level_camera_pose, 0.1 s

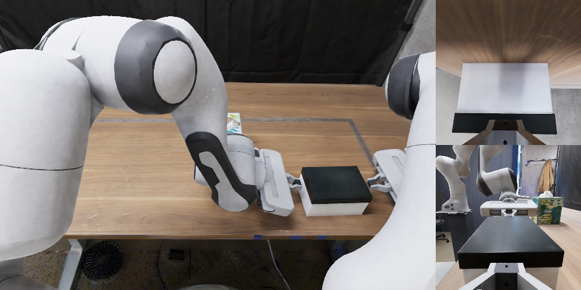R 443 641 520, -97 24 -3, -3 0 100, 0. L 233 643 518, 97 25 3, -3 1 100, 0. Camera 715, 2 69 72, 100 -3 0
R611660380403524497497500600000 L558661380597525503497501600000

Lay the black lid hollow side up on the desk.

R610660381403524497497500600000 L559661380597525503496501600000
